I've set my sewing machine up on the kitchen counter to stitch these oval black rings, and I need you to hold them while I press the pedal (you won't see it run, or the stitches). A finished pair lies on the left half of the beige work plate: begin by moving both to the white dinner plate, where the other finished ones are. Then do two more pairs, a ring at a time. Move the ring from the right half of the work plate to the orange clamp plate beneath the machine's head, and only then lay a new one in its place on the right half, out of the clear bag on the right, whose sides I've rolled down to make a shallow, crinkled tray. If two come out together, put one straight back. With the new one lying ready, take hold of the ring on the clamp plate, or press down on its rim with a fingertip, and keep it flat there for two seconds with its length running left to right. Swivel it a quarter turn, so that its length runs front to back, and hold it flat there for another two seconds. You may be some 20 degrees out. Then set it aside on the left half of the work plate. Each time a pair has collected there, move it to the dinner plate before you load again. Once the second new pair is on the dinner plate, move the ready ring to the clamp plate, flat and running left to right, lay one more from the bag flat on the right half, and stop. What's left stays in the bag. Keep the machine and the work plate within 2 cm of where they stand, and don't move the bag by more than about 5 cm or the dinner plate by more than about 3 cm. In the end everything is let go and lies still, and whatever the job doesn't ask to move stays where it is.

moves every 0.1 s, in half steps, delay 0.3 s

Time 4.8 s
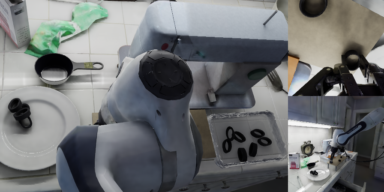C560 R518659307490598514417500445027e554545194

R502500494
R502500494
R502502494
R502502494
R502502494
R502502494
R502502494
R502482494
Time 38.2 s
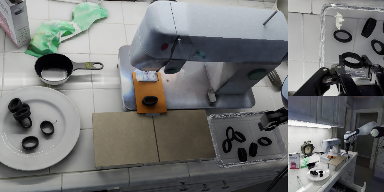C560 R630665322498600501403499475036e585570214

hold
hold
hold
hold
R488482498
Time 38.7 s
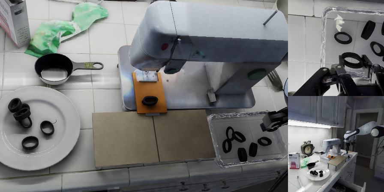C560 R630663321499600499403499474036e585568213

R477464497
R444432483501500498490
R415408468501498498490
R378424438
R351448411499498502490
R334480397
R328502397500498500490
R323512426
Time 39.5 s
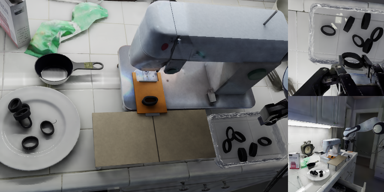C560 R621653321500600500404500472036e581562210

R319512454
R328514484506500499490
R342516501506498499490
R388528508
R430538510
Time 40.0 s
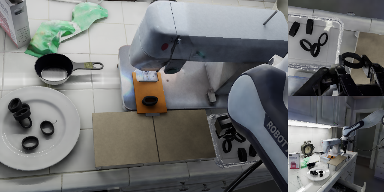C560 R585650308500600497405499469036e568546198

R471540510506504499490
R492542509506504499490
R501534508504504501490
R501526508
R500518510504504501490
